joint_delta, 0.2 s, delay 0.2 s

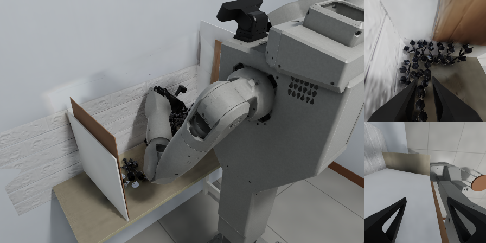R joints -14 -131 16 146 130 31 -52, 273 -315 409, 0 2 -100, -100 1 0, 90. L joints 28 12 -36 -87 -17 28 76, 557 -118 169, -7 -74 -67, -99 11 -1, 32. Camera -420 715 965, 63 -53 -56, -65 -76 0

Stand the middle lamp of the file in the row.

R500500500500500500500499 L485483490517494496473499
